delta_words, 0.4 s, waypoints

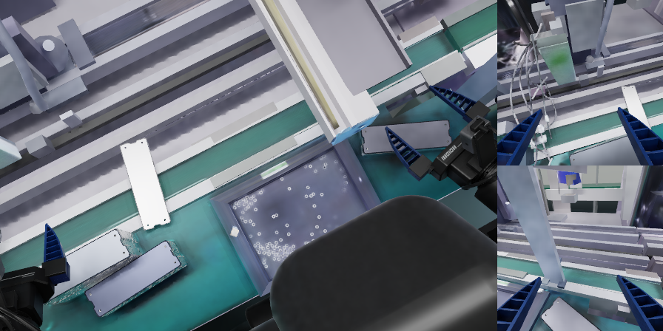R 279 1016 257, -66 27 70, 73 3 68, 102. L -344 907 35, -21 59 78, 97 2 25, 102. Camera 1145, 0 99 16, 100 0 0

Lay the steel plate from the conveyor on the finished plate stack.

L right 30 down 37 away 41 tipnear 13 ccw 1 tipright 4 close 13
